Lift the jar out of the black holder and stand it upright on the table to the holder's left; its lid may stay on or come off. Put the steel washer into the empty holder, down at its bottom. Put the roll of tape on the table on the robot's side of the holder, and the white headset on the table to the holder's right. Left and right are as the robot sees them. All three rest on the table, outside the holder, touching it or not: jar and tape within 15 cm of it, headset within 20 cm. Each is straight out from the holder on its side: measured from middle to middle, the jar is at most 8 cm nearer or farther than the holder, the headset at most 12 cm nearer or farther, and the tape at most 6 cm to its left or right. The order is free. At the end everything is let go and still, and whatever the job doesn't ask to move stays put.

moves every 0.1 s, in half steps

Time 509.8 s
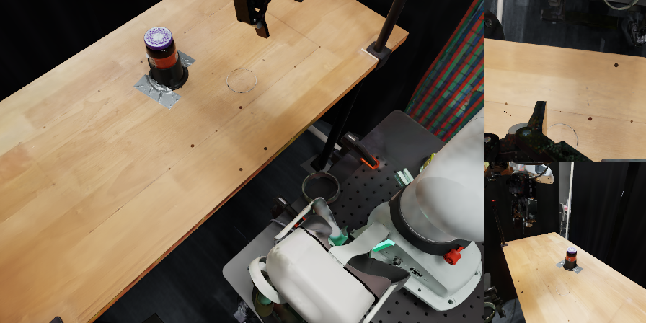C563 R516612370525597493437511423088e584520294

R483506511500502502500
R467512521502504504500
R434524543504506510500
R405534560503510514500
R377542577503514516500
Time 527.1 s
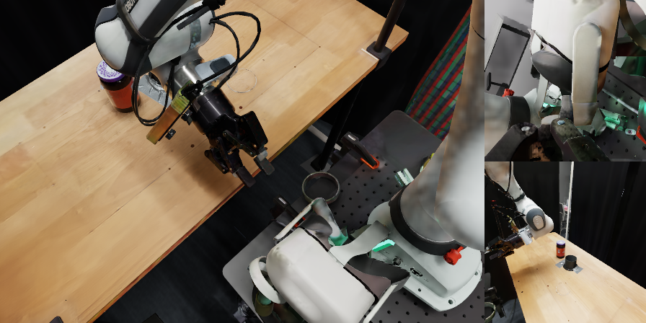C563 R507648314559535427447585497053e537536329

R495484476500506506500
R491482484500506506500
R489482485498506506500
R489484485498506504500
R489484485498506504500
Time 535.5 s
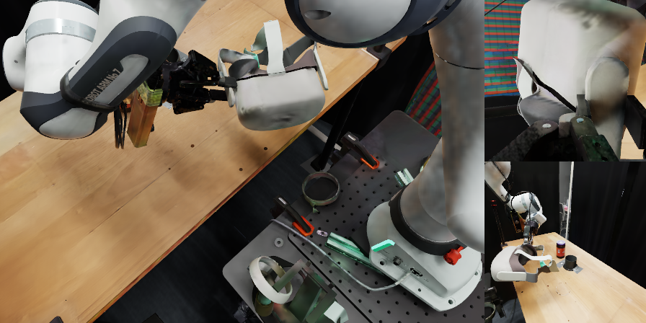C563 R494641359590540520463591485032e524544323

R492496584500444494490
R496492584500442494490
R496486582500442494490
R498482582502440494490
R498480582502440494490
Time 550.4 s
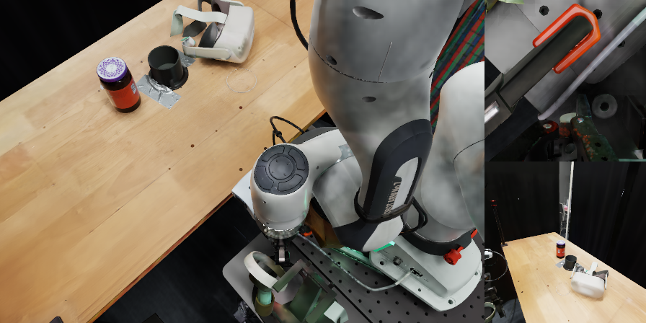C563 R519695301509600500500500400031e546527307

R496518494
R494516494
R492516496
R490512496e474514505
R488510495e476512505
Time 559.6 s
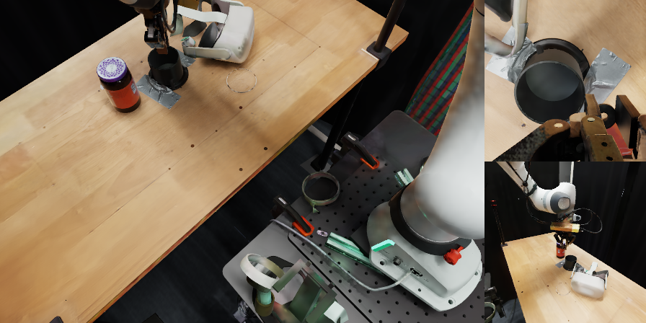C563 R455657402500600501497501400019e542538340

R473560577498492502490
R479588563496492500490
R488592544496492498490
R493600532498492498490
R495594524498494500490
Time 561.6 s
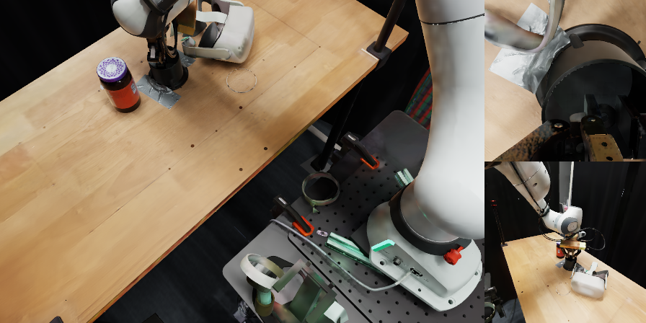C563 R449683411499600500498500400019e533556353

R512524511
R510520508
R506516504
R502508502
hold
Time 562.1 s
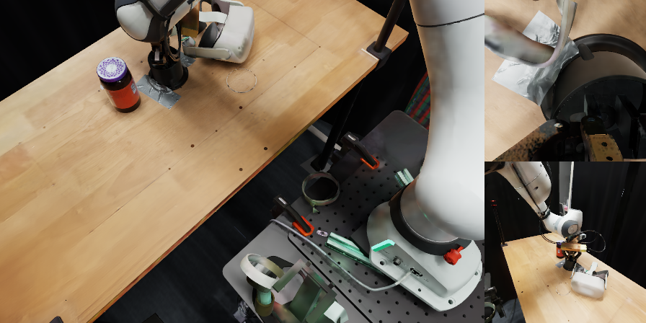C563 R451686412501600500500500400019e532557353

R498496498
R498496498
R500496496
R502498496
R502498496
R502498496
R502498496
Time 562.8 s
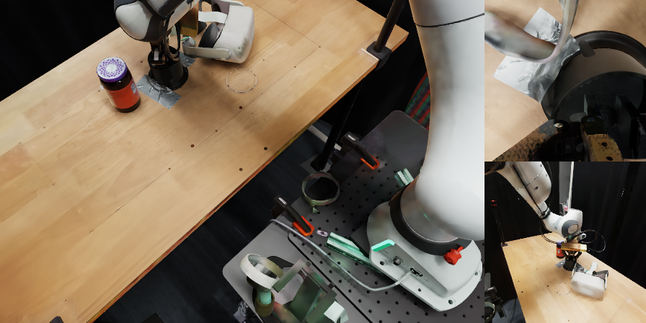C563 R450686412500600500501500400019e531557353

R502498498
R502498498
R502498498498500500514
R502496498498500500508
R504496498500500500508
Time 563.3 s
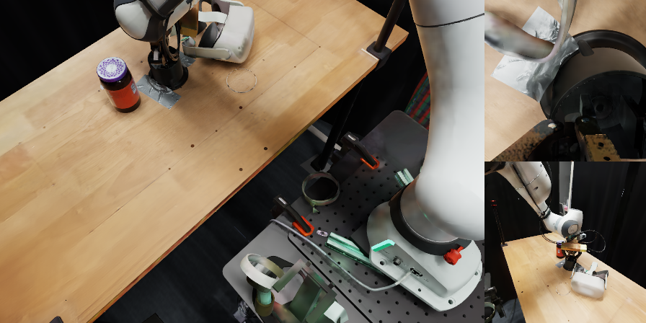C563 R450686412500600500500500400026e531557353

R504496498
R504496498
R504496498
R504496498
R504498498
R504498498
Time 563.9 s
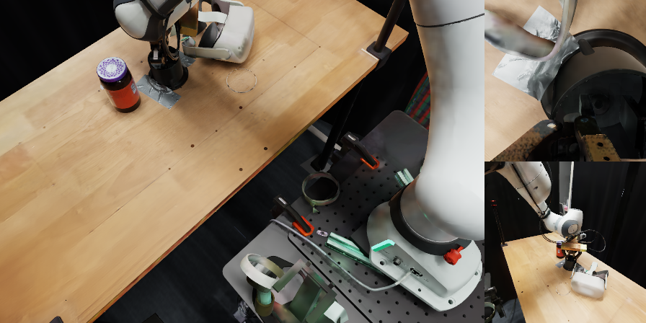C563 R450686412500600500500500400027e532557353

R504500498
R504500498
hold
hold
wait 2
R500480500
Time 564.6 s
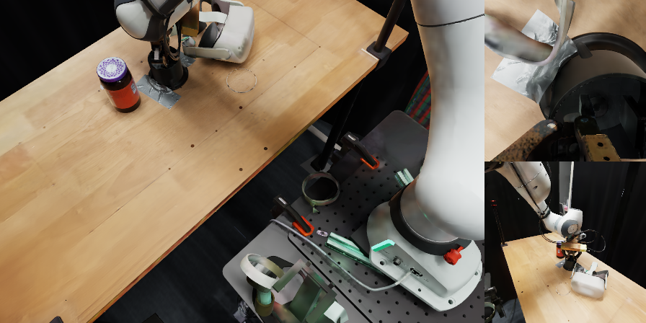C563 R451685412500600500500500400027e532556352

R500460500
R500426500
R502398498
R506378490498502498500
R513370485
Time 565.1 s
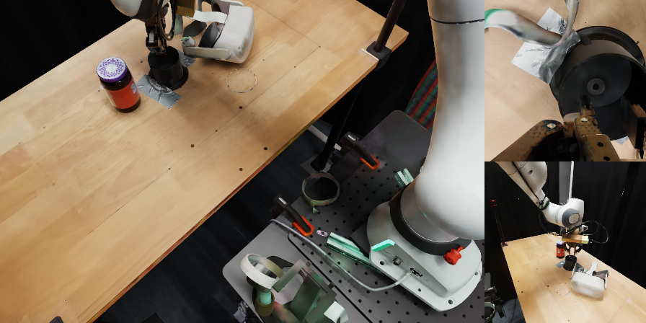C563 R451671413501600501500501400027e535550349

R548392458492514494500
R583418434491524488500
R616452411489534481500
R637476398489540480500
R647486390491544478506
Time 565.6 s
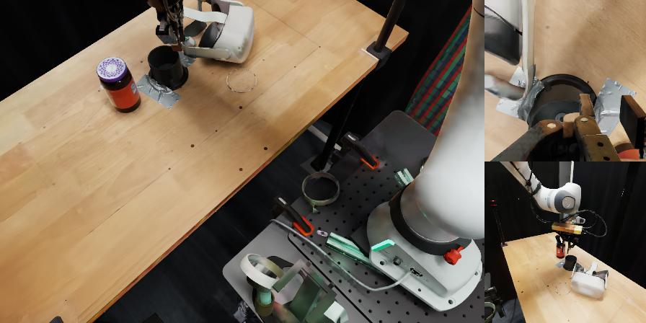C563 R467658401510599495485497401027e544537339

R651488388491544478506
R651486390493546478507
R649482390493546478500
R647480392493546478500
R643478394493546480500
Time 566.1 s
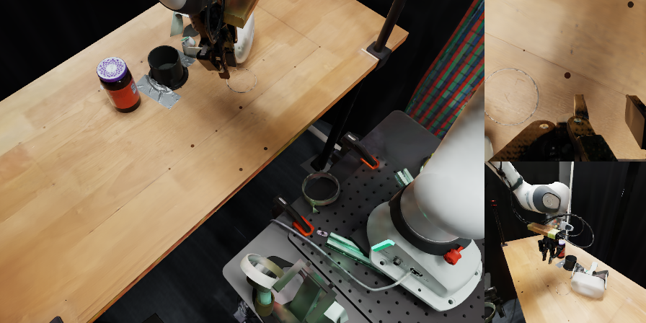C563 R495657381524596484460495409035e555527327

R641480396495546480500
R639480398495546480500
R632492400495540482505
R626500401497536486505
R614518405498528490505
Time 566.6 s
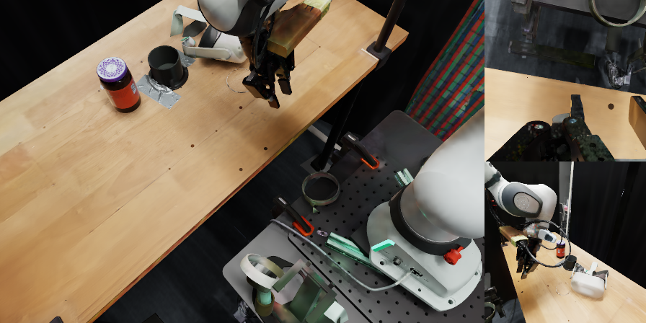C563 R522657362533590472439498421040e566521315

R604530408500524492500
R585540422504516498500
R569546433506512502500
R548540450506508504500
R534532465506508504500
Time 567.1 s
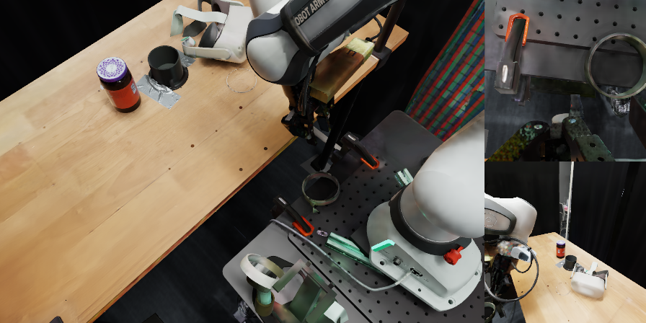C563 R540666346535588469434499425041e573520307

R517520483506506506500
R504512494506506506500
R494504504506506506500
R487498511506506506500
R483496515506506504500
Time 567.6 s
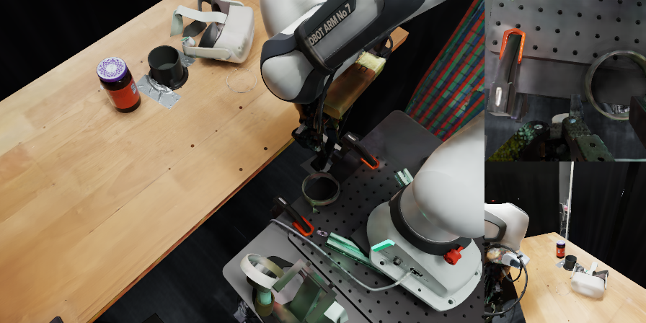C563 R544669342535588469434500425041e574520305

R481494517506506504500
R481494517506506504500
R481494517506506504500
R485494513504504504500
R488494509
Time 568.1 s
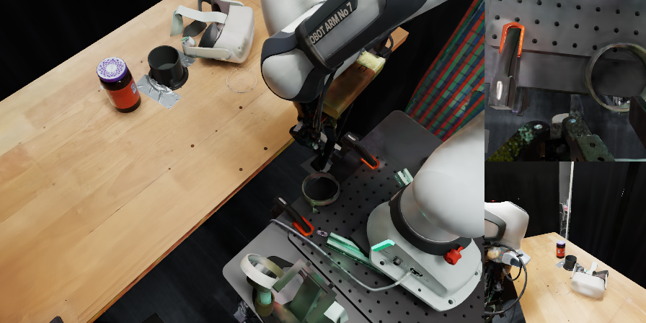C563 R542669343533589470433500426041e575520305

R492496508
R494498506
hold
hold
hold
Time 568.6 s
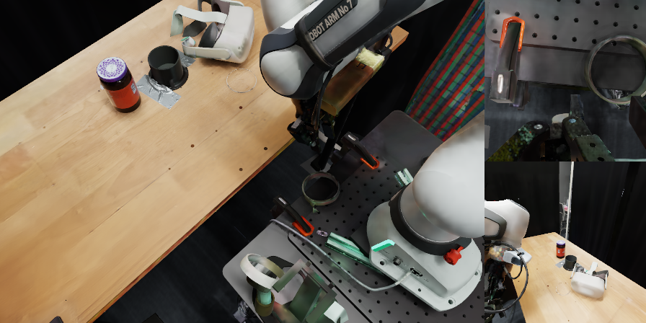C563 R541668344532590471432500427041e575520305

hold
hold
hold
hold
hold
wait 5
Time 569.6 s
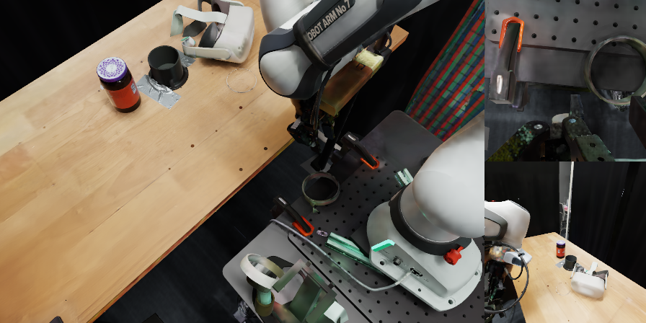C563 R541668344532590470432500427041e574520306

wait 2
R508514492
R515530489
R525556479
R531578473
R529566477
R531568479
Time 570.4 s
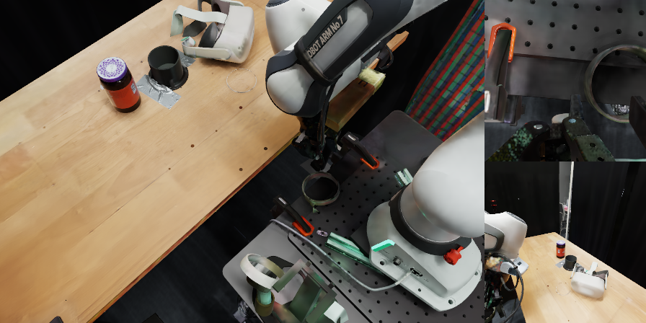C563 R544677340532589468432499427041e570520311

R527564483
R527558487
R525556487
R520550491
R518544493
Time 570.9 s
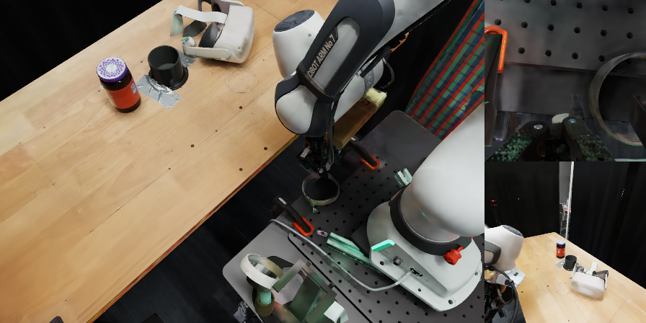C563 R547685338532589468432499427041e565522319

R514532495
R512528495
R512524497
R512522497506498502500
R512522497
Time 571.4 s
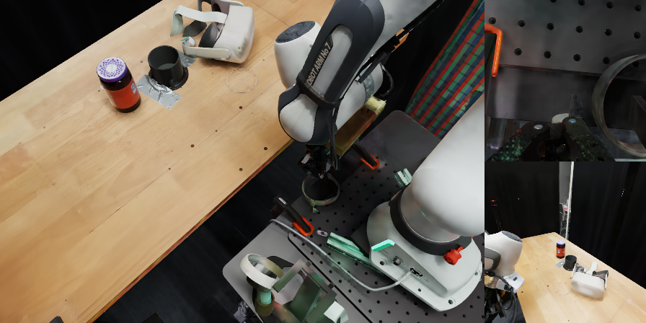C563 R549690337532589468432499427041e561524324

R512520495
R512520495
R510516496
R508510498
R506506498
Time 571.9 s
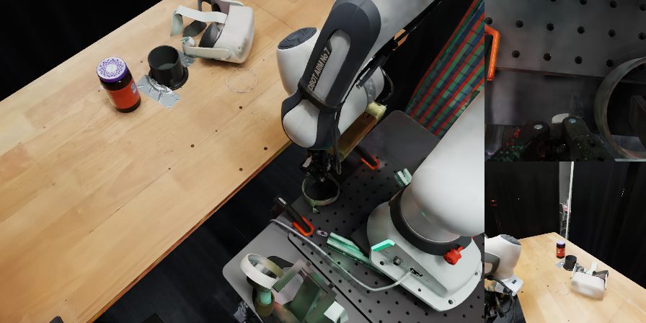C563 R550693336532589468432499427041e559526327

R506504500
R506504500
R506504500
R506502498
R504500498
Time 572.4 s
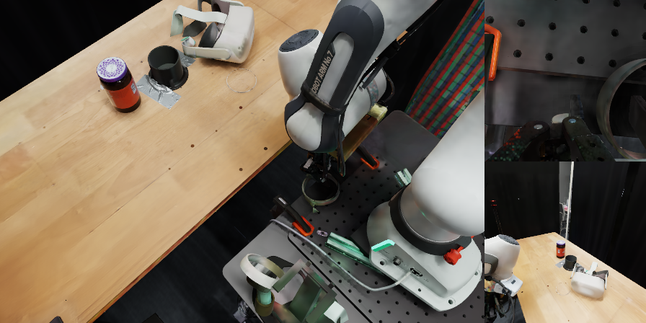C563 R550693336532590470432500427041e559526327

hold
hold
hold
hold
R500498500500500500460
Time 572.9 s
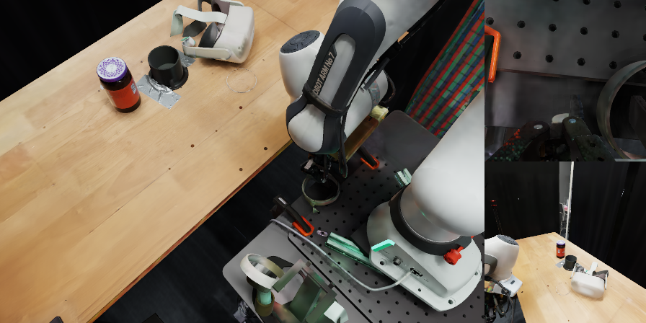C563 R550693336532590470432500427040e559526327

R500498500500500500460
R500498500500500500462
R500498500500500500472
R500498500500500500481
R500498500500500500491
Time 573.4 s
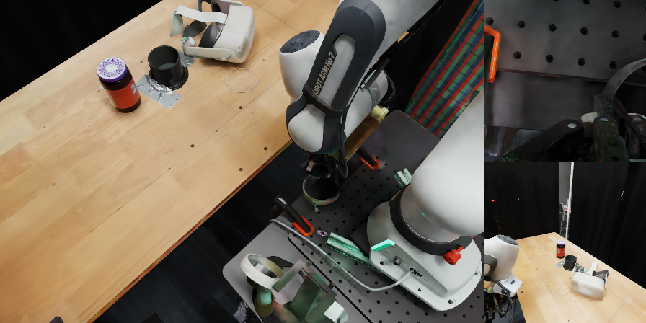C563 R550693336532590470432500427005e559525327

hold
hold
R500478502
R500456502
R491422512
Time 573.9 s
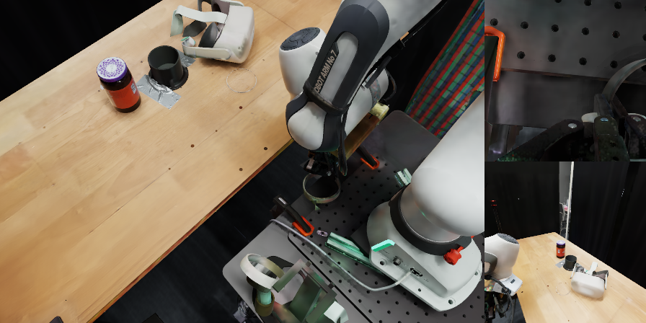C563 R550692336532590471432500427005e560525326

R481392517
R462396534
R448412550
R437432557
R448458540494498502496
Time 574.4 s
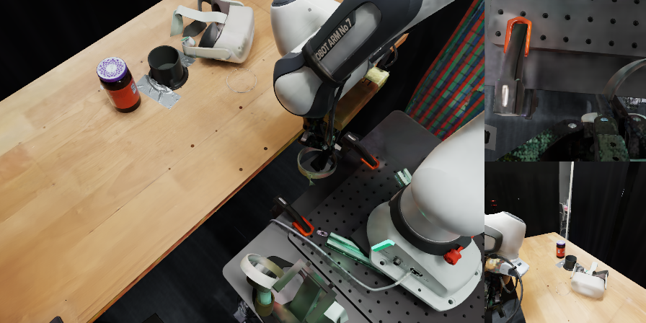C563 R545675345532591473431503427005e571520310

R444472540492498502496
R438478545492498502496
R430478555492498502496
R440486543490498500496
R434494543492498500496
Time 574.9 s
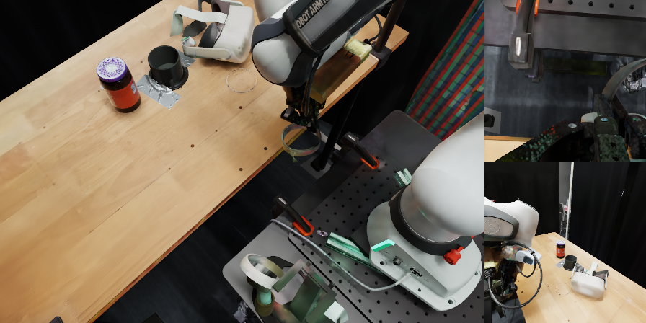C563 R536669355531592475431503428005e570520312

R426500545494498500496
R416502550496498502496
R428504539
R424510537498498500496
R416514536500498500496
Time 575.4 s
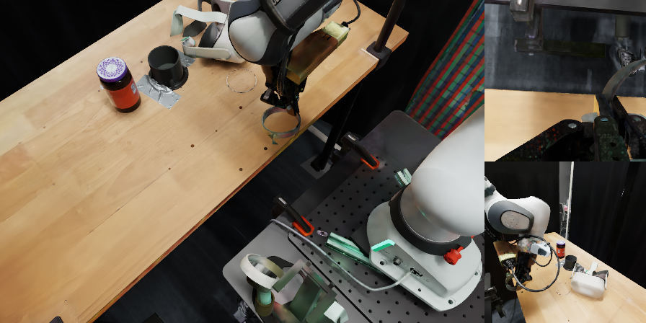C563 R527667363529593477432503427005e566522317

R406518542504498500496
R421520533
R416524534504498500496
R412526538506500502496
R400528544508500502496
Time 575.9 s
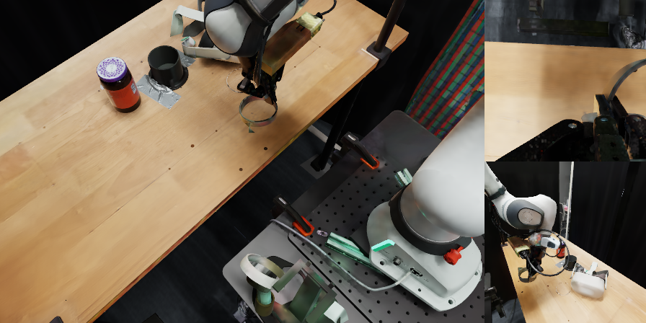C563 R514667372527595483431506427005e561524323

R417528532
R412530534506498502496
R408532538508498502496
R398532544510498504496
R415530532506498502496
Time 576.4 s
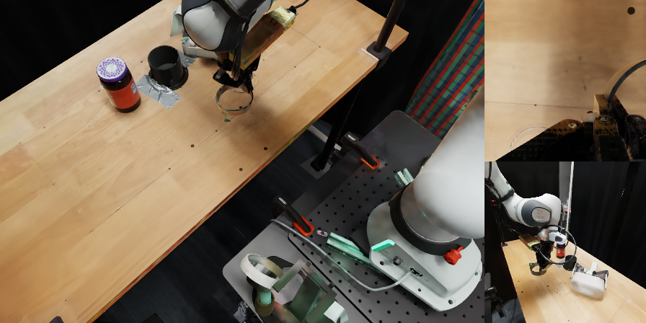C563 R501668380524597490431510428005e555527328

R415540532504498502496
R412548536504498502496
R408554540506500502496
R408570542504500502496
R414582540502500502496
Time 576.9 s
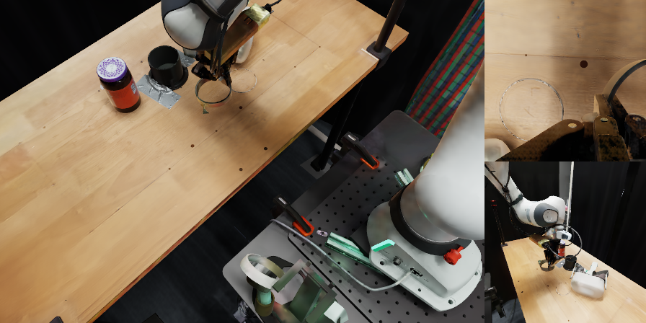C563 R490670387522597495431512428005e550531333

R426584535502498500496
R439586531
R447582524
R455576518
R461566512
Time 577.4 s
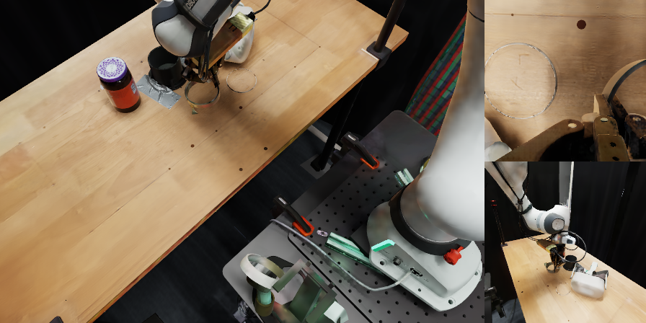C563 R482681393521598496431512429005e542539341

R466560509
R468554505
R470552503
R472550501
R474548499
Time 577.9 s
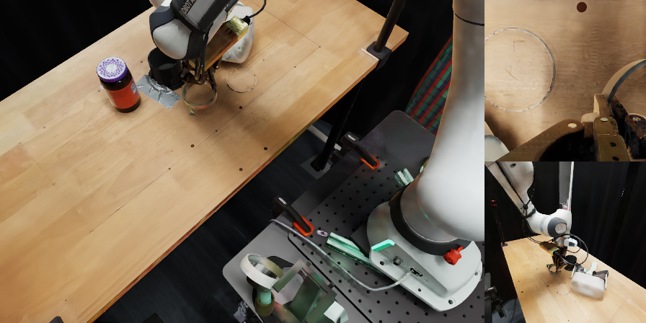C563 R480684395521598496431512429005e539543344

R476548499
R476548499
R478546497
R478542495
R480538493
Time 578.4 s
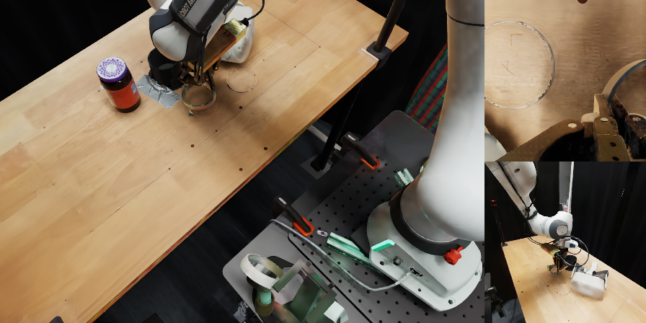C563 R479687397521598496431512429005e538545345

R480534491
R480532491
R482532491
R484530491
R488522495
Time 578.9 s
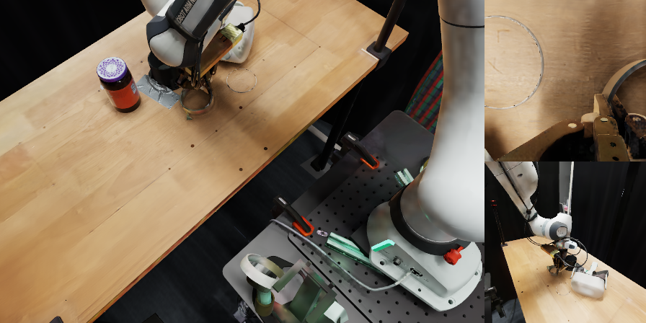C563 R478690396522598496432512428005e536547346

R494512500
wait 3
R502498498
R502498498
R502498498
R502498498
R502498498
R502498498
R502498498
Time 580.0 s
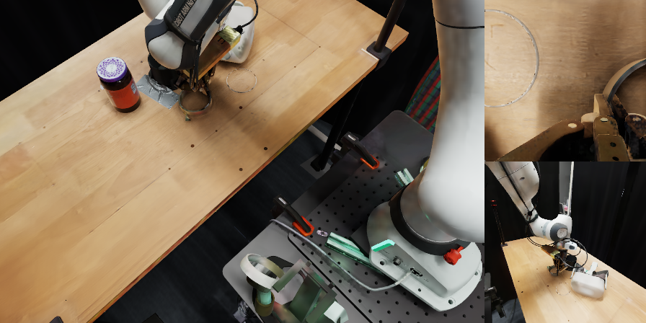C563 R477691396522598496432512428005e535548347

R502498498500500502526
R502496498500500502526
R502496498500500502525
R502498498500500502515
R502496498500500502506
